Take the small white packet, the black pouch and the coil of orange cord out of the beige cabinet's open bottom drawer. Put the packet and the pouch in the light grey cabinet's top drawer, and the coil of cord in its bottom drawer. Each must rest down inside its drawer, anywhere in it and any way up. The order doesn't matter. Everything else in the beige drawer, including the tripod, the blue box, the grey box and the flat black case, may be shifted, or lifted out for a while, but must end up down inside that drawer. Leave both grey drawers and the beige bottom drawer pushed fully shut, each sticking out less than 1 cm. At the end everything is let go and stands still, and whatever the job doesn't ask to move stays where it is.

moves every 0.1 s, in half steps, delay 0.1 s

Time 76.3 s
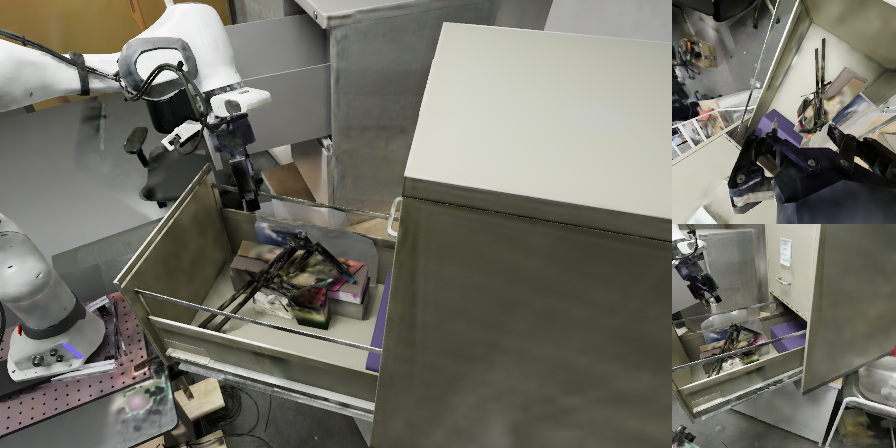C545 R463642393519591464484539590087e336583381

R550574465529538508500
R550574465529538508500
R550574465529538508500
R550574465529536508500
R551576467531536507500
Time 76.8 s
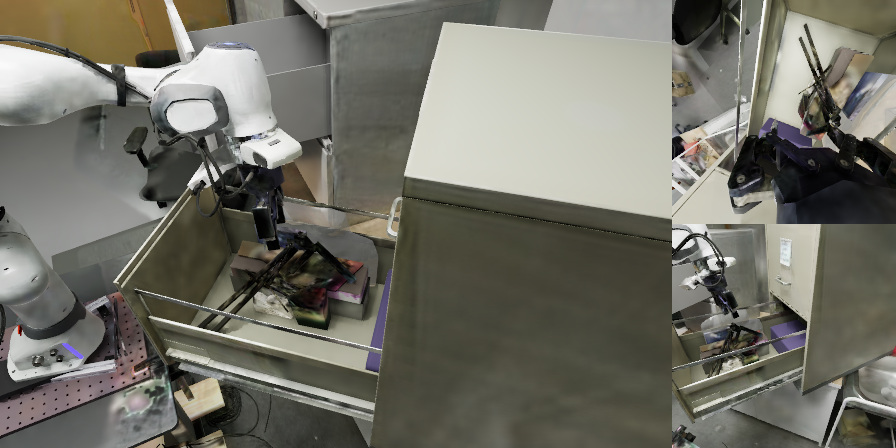C545 R473654385511597480505520598087e346584387

R552580471531532507500
R551582475531530507500
R546588488531524504489
R540586499528518504489
R525570507522512504492
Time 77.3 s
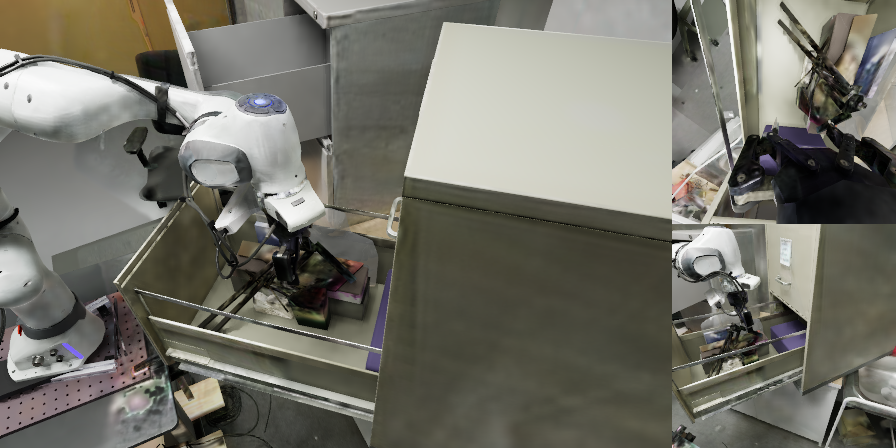C545 R483668378510600498523500597076e357587393

R516560518520506504489
R509552524518502502489
R505546528518500502489
R500544527518500502500
R495540527515500502500
